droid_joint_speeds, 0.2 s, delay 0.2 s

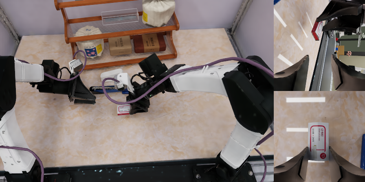R joints 37 99 57 -15 -39 -40, 251 -5 72, -5 76 -65, 100 1 -6, 38. L joints -2 112 59 -33 78 11, 284 135 97, -2 -98 -21, -25 -19 95, 44. Camera -128 -8 745, 56 -3 -83, -6 -100 0

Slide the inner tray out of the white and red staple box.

[0.01, -0.01, -0.02, 0.04, 0.02, 0.02, 0.62, -0.16, 0.24, -0.22, 1.93, -0.15, -1.81, 0.50]
